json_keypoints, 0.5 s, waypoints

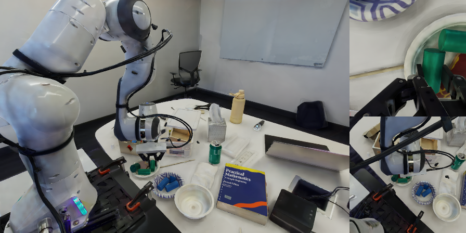R 383 116 31, -1 0 -100, -77 64 0, 30. Camera -16 -470 649, 63 65 -44, 71 -70 -2
{"arm": {"points": [383.6, 116.1, 150.6, 401.8, 99.6, 30.6, 363.8, 131.5, 30.7]}}

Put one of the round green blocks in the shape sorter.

{"arm": {"points": [388.2, 136.8, 288.3, 394.9, 129.2, 168.3, 380.7, 143.7, 168.4]}}
